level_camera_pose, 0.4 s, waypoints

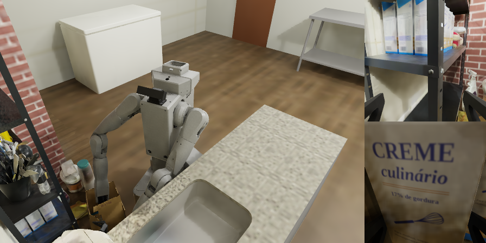R -531 1754 1139, 27 94 20, -87 32 -38, 89. L -549 1410 785, -94 -21 27, 28 1 96, 89. Base. Camera 1402, 0 61 80, 100 0 0
R367939535527594520413532462089 L363852446406479527528501596089 B500500500

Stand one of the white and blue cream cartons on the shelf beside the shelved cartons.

R365937532513598513410517459089
